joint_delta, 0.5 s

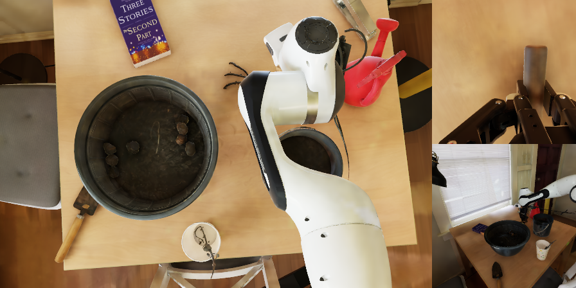R joints -36 70 13 -50 -14 119 -73, 682 -384 23, -1 0 -100, -76 65 1, 21. Camera 549 -159 947, 9 0 -100, -46 -89 -4

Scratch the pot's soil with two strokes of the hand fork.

R505500491499510506497523
